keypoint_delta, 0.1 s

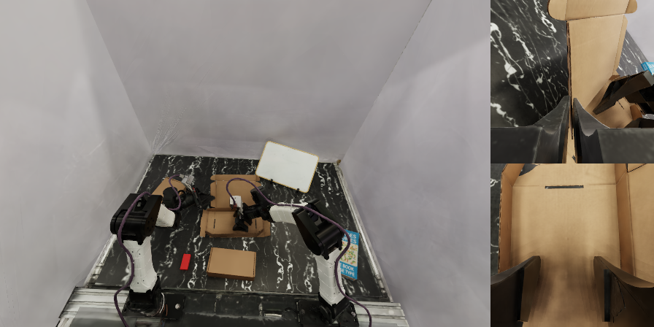R -25 866 439, -86 51 1, 1 -1 100, 64. L -136 803 531, 78 11 62, 55 -61 -57, 2. Camera 887, 2 73 68, 100 -3 0

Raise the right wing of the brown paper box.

R502506498503504495504507504 L499498478504482494510473492
